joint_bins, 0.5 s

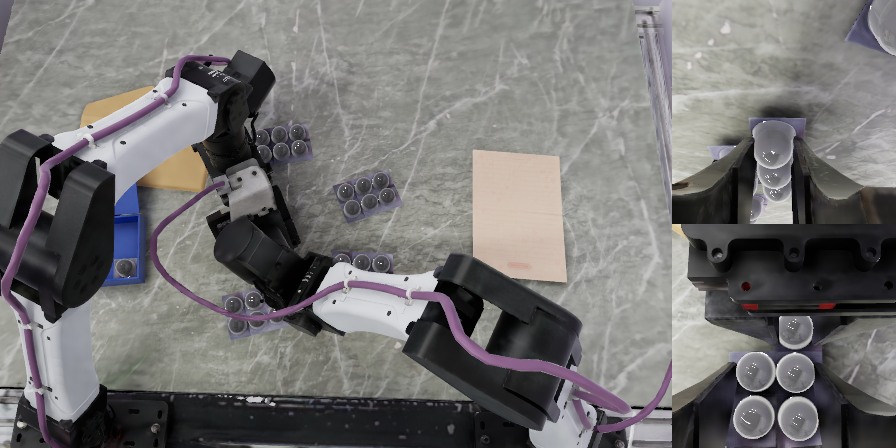R joints 64 121 65 19 29 20, 290 116 32, 75 41 -51, 48 -88 0, 50. L joints -25 122 88 -57 -1 -54, 327 122 26, -1 0 -100, 49 -87 -1, 23. Camera 15 -10 833, 33 0 -94, 3 -100 1

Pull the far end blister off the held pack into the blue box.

128 128 128 128 128 128 133 134 134 140 122 128 134 50
